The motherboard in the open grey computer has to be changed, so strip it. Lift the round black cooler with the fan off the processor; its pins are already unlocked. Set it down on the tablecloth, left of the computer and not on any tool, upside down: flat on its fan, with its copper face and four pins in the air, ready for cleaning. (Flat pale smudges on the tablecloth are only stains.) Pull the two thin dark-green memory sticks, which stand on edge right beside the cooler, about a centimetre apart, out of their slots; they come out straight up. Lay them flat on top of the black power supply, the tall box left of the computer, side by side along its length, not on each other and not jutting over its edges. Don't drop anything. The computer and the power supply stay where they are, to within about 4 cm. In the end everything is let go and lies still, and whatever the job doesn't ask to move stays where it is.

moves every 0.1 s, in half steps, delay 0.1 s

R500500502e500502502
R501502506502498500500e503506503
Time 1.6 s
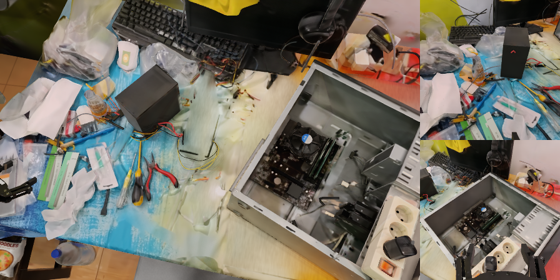C569 R598624253484557580598502519070e577634145 L391687302545558568583501444071e396661183

R503506512504496499500e504510507
R504508518506494499500e507516513
R504510524507494496500e508522517
R503510530509492496500e511526522
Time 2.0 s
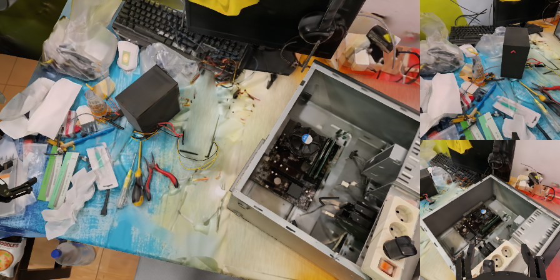C569 R599626256482556581598500522070e578636147 L391687302545558568583501444071e396661183

R500512537511488493500e513530528
R500514543513486493500e516532533
R495514548513484493500e517532537
R490516556512484491500e520532543
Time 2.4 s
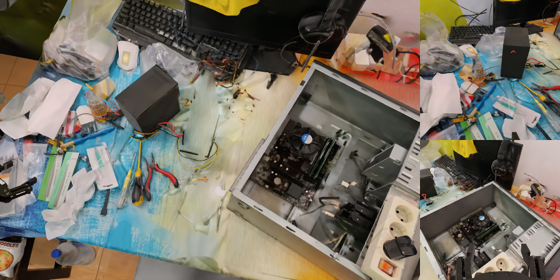C569 R599629264478551583595493530070e581642153 L391687302545558568583501444071e396661183

R484514563514482489500e522532548
R479512569515478486500e522530552
R474510572516476482500e524528558
R468510575516476480500e524524560
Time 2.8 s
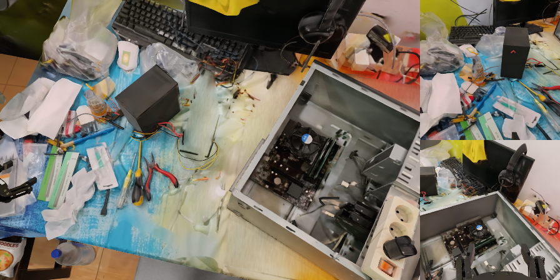C569 R596633276471545584589480541070e585648162 L391687302545558568583501444071e396661183

R460506577515474478500e525520564
R455504578515472476500e526514568
R448502578516470472500e527508570
R444502577516470470500e527502570
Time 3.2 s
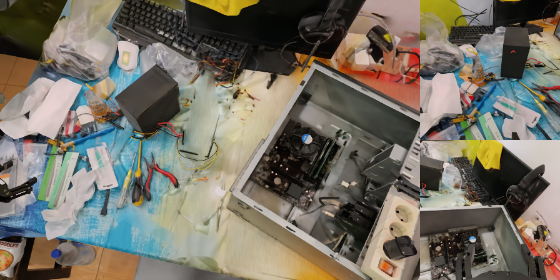C569 R588635292463543582574461554070e590651174 L391687302545558568583501444071e396661183

R441502573515468466500e527496570
R440502569516468463500e526490568
R441502563516468461500e525484564
R444506558513468458500e525478562
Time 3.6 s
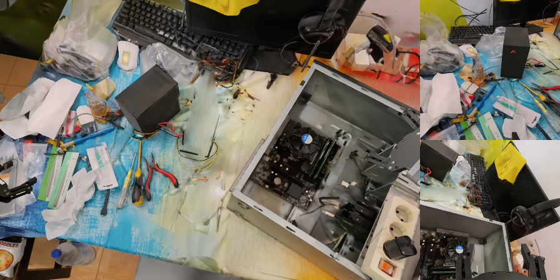C569 R576637306456545578548438563070e595650187 L391687302545558568583501444071e396661183

R451508553512468456500e522472561
R455510545512468456500e521468555
R464514539512470454500e520466549
R473518533509472453500e519462545
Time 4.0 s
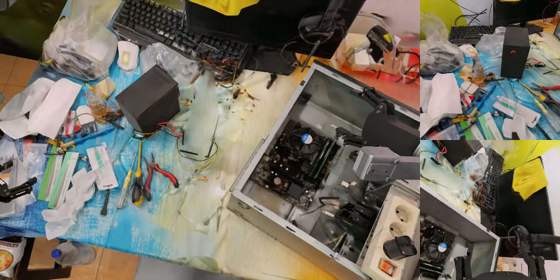C569 R566641316454553571510424564070e599645199 L391687302545558568583501444071e396661183

R482520527508472453500e517458539
R493522522506472454500e516456535
R506524519504474454500e515456529
R516524515504478454500e514456524
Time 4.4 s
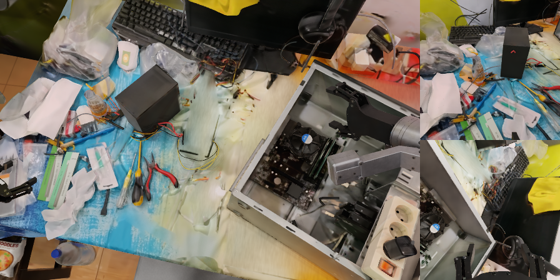C569 R563647321460565565471424558070e602637206 L391687302545558568583501444071e396661183

R525522509502480456500e512458518
R531524503499480459500e509460514
R541522501497482460500e509460510
R547520497497484462500e508462506
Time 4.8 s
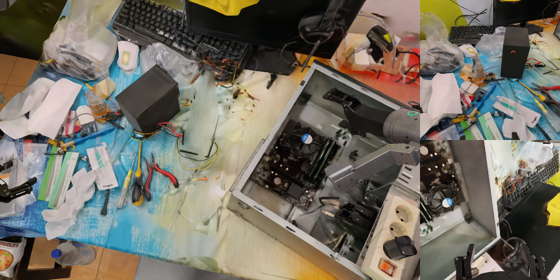C569 R568654322473576559440438551070e605629209 L391687302545558568583501444071e396661183

R551516496496486466500e507466503
R550516493495488468500e506470501
R550512493496490472500e504472499
R547510491495492477500e503476497
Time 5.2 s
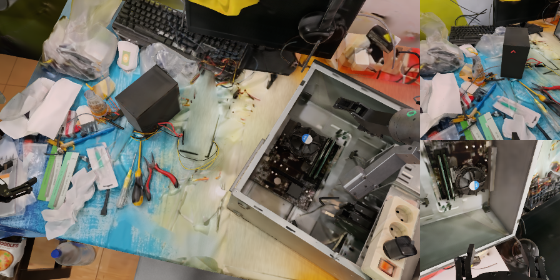C569 R578658320486583554422457546070e606623210 L391687302545558568583501444071e396661183

R543508490495494479500e503480497
R537506491495496481500e503484497
R531504493497496486500e501488498
R523502495498498490500e501490496
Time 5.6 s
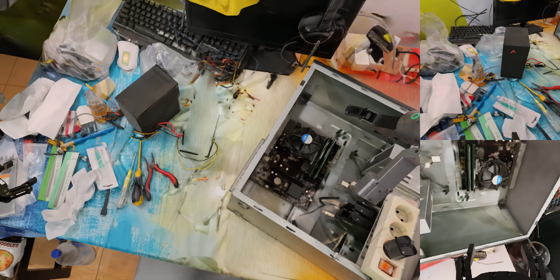C569 R586661318496586550415471543070e606619210 L391687302545558568583501444071e396661183

R516502496e501494498
R506500499e500498500
hold
hold
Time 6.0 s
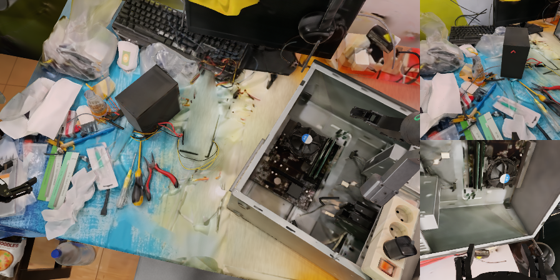C569 R588661318498587550414474543070e607618210 L391687302545558568583501444071e396661183

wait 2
R499502502500498500500e499500504
R486510509500494500500e498498511
R470522521499488502500e497496521
R453532529499482502500e496494534
R444538534498478500500e493492541
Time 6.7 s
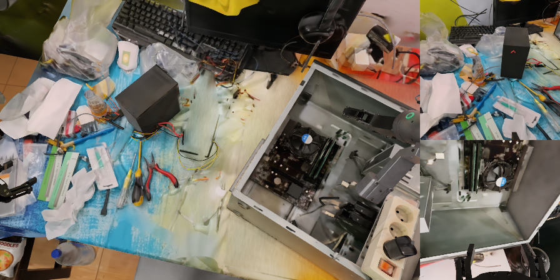C569 R584664320495587549411473538070e606617212 L391687302545558568583501444071e396661183

R435544531496474501500e491486547
R435548530494472499500e488478552
R440550524493472496500e484472555
R449550518492470494500e482466556
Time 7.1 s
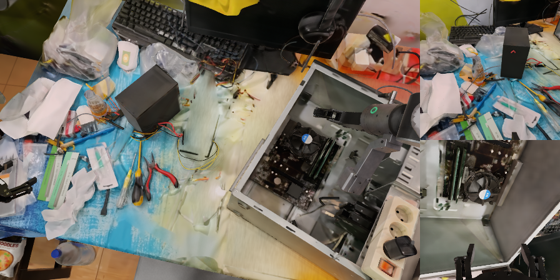C569 R572674326485588545406474521070e604614221 L391687302545558568583501444071e396661183

R463548509489470490500e479460552
R484544502487474487500e477454551
R499536496488476484500e476450545
R517528492488478482500e476448536
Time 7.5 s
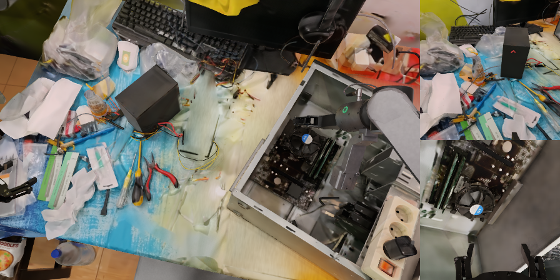C569 R565685327483593534402481503070e600607231 L391687302545558568583501444071e396661183

R530520489488482482500e477450532
R539510491490488484500e477454526
R539502491491492486500e480462519
R534498494493494487500e485470514
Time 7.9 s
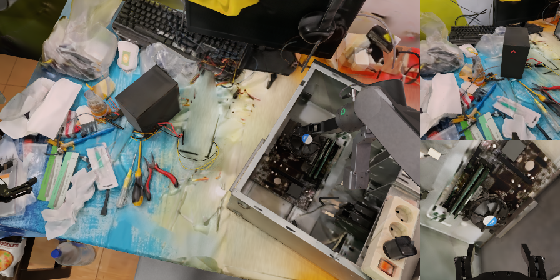C569 R570689324489597524401491493070e596598237 L391687302545558568583501444071e396661183

R522496497496496493500e490482509
R510496500e497492503
R504498501
hold
